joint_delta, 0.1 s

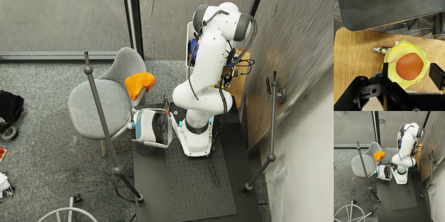R joints -15 22 -13 -149 0 155 -16, -182 -286 110, 7 30 -95, 98 -20 0, 64. Camera 211 587 1629, -4 -43 -90, -100 10 0

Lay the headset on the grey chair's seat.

R531285457427415391529505
